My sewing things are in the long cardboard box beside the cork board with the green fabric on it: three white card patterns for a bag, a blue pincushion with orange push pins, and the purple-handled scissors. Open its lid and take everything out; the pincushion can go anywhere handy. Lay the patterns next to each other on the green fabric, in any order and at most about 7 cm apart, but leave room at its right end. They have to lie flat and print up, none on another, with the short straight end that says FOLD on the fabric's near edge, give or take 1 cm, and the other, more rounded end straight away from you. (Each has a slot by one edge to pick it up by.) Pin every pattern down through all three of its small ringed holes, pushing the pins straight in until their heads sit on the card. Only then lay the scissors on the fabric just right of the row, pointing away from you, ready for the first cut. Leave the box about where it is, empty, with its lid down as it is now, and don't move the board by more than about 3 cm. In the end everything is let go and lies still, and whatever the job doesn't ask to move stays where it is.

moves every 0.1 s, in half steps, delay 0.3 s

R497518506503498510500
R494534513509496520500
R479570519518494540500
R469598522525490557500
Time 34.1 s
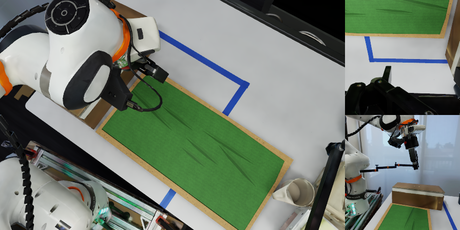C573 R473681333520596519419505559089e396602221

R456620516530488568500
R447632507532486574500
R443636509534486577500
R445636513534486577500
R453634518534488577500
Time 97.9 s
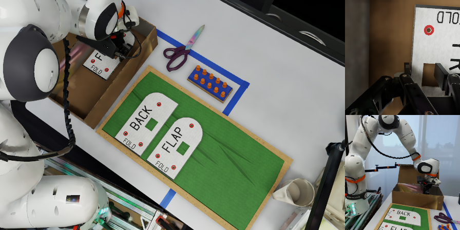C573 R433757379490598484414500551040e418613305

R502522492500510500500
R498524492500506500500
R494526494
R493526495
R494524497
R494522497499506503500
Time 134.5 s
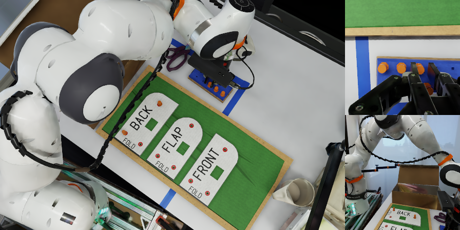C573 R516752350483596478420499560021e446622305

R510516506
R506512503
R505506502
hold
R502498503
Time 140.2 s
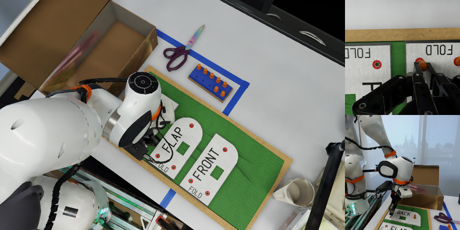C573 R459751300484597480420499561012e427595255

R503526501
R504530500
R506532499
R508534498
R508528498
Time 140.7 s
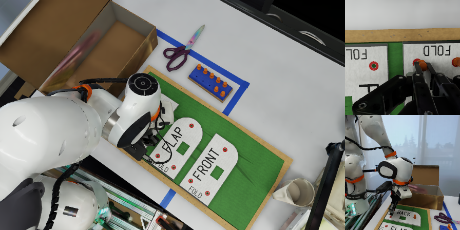C573 R457752301483597481421498561012e428595256

R511522499
R511516499
R511514499
R511512499
R509510500
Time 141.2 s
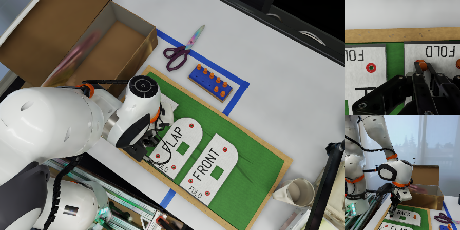C573 R457756301483597481421498561012e428595261

R509510500
R509510500
R504504500496498498514
R500498500496498498510
R498482497496498498510
R496464493
R509440504
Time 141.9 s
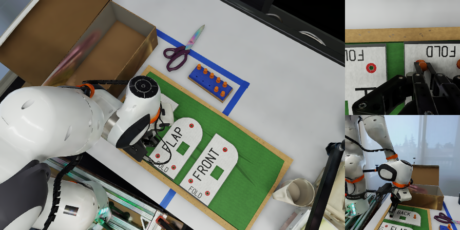C573 R457756301483597481421498561016e428595261

R525418516
R569422544
R605434567500504496500
R635458584499502494500
R650480590
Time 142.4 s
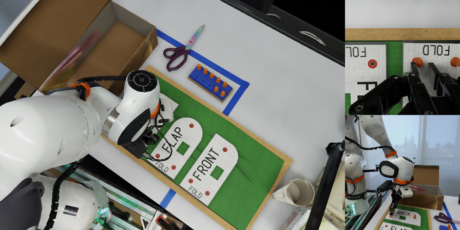C573 R458750302483597480420498560021e428595256

R656500593494500497500
R660512596490498499500
R660518600489496497500
R659520603487496498500
R658520601490496499500
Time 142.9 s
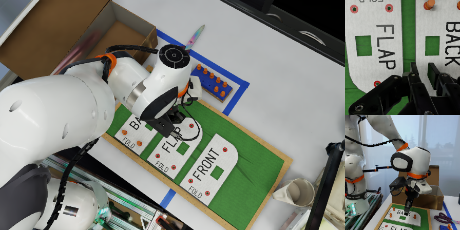C573 R480740319485598487421496562021e430596263

R656522600491498500500
R636530591491498500500
R617538581492498502500
R584548563492498502500
R559554547493498504500
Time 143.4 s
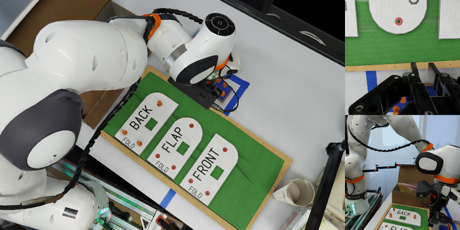C573 R508740337488598487421498562021e437605287

R533550530494498506500
R518542520494498506500
R507530512494498506500
R502520508496500505500
R498516505497500506500
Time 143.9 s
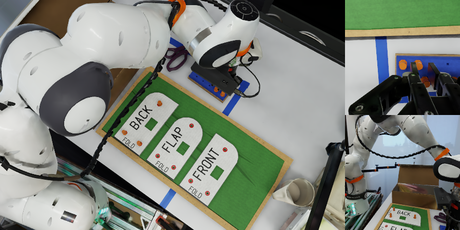C573 R522745346489598485421501561021e444615300

R496514505497500506500
R496514505497500506500
R496516505
R498514504
R501512502
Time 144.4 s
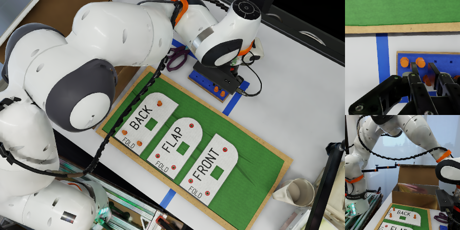C573 R523746346489598484421501561021e445618302

R501506502
hold
hold
R499496498
R499496498
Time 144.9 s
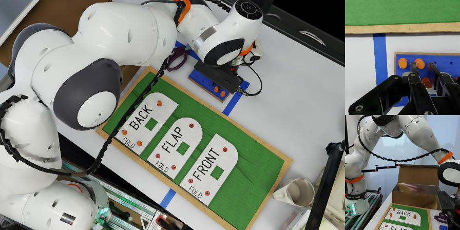C573 R522749347487598483420500561021e446619303

R498498497
R498498497
R498498497
R498498497
R498498497
R496498498
R497498499
R497498499
R497498499
R497498499
R497498499
R497498499
R499506498
R500514500
R501520502
R502524503
R503528505
R506532506
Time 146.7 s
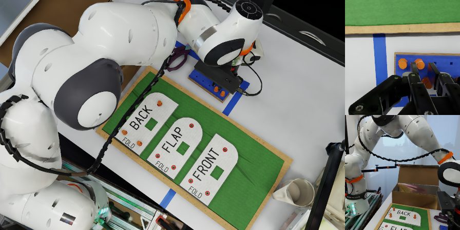C573 R522749347486598483420500561021e447619303

R508532507
R511532507
R511528507
R512524509
R512520509
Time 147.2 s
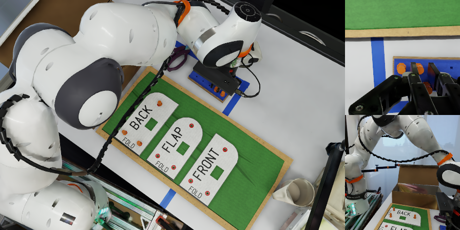C573 R521751346485597482421499561021e447620303

R512518509
R512518509
R512518509
R511516507
R509512504
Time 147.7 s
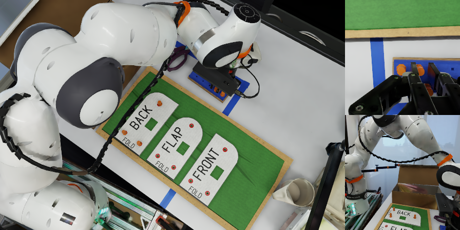C573 R521752346486597482421499561021e447620304

R506506503
R505502504
R505498504
R503496505
R502498503
